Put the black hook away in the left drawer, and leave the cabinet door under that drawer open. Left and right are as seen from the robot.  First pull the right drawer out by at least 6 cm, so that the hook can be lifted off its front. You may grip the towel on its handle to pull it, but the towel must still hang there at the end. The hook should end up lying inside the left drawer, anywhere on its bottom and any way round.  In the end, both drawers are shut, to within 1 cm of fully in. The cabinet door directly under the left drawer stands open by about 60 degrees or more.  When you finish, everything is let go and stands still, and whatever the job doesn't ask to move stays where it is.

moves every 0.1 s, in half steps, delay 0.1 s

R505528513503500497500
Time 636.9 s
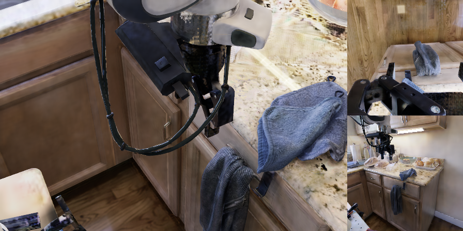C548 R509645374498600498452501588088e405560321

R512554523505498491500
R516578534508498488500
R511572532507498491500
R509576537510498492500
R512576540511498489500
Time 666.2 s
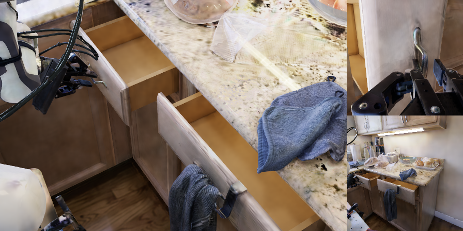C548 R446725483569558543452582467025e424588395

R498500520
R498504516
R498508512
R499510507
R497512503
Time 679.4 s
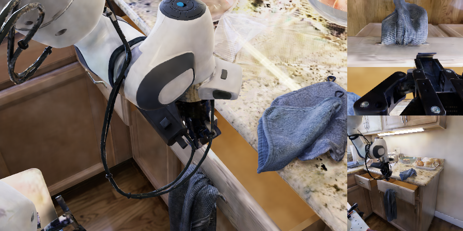C548 R512694406511599510445498583020e438558337

R480510571493504503490
R477512575493504503490
R471510588493504505490
R477510570493504505490
R477512575493504505490
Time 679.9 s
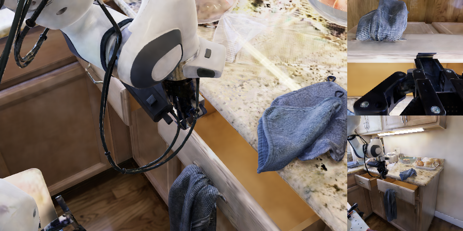C548 R506693419511599510445498584020e438558342

R474514578493504503490
R468514589493504503490
R473516572492502506490
R472518574492502506490
R472520579492504506490
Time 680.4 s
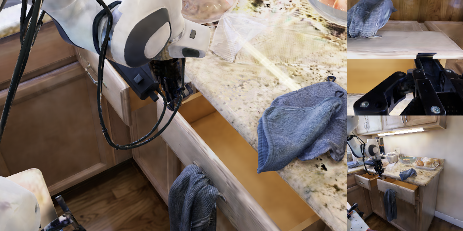C548 R500693431511599510445498583020e438560348

R466520590493504503490
R472520572493504503490
R467524577493504505490
R465526577492504506490
R459526589492504506490
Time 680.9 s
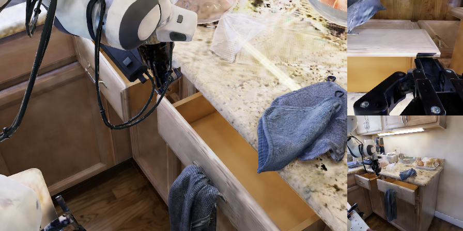C548 R494693443511599510445498584020e438561355

R467524572492504506490
R465526577492502506490
R461530579492504506490
R454530588492504506490
R463530572492504506490
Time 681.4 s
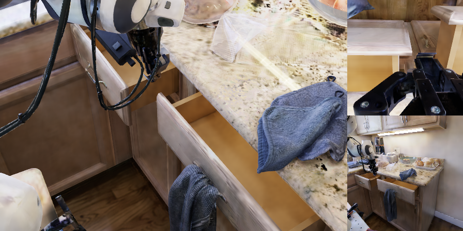C548 R488694456511599509445498584020e438564362

R460532575492504506490
R459534578492504506490
R452534589492504508490
R461534573492502506490
R458536576492502506490
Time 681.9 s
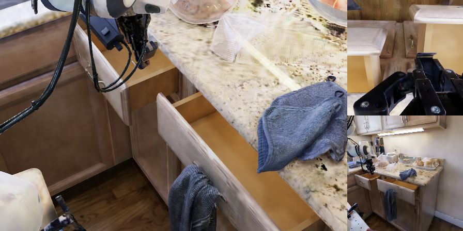C548 R481696469510599509445498584020e437568370

R456538577492504506490
R452536583492504506490
R457536570492504506490
R460536566492504506490
R465536558492504508490
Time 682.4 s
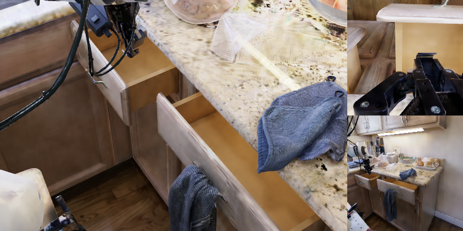C548 R474697480510599508445498584020e436572377

R469534552492504508490
R471532545492504508490
R472532537492504506490
R474532532492502506490
R475530528492502506490
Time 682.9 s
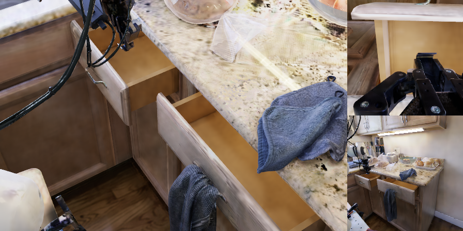C548 R471698487509599508445498584020e436576382

R477530527492504506490
R476530525492504506490
R476530525492504506490
R478530520492504506490
R482530514492502506490
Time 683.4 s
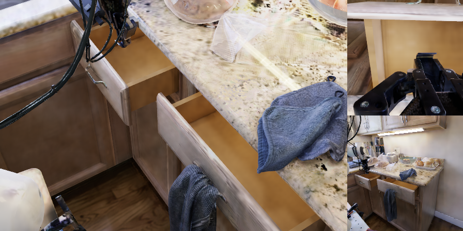C548 R469699490509599507445499584020e436578384

R484530509493502505490
R485528506493502505490
R484528504493502505490
R484528504493502505490
R487524505493504505490
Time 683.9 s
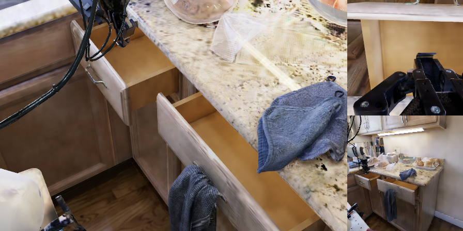C548 R468700491508599506445499584020e436579385

R492518506495502504490
R498508505
hold
R502496499
R503496497
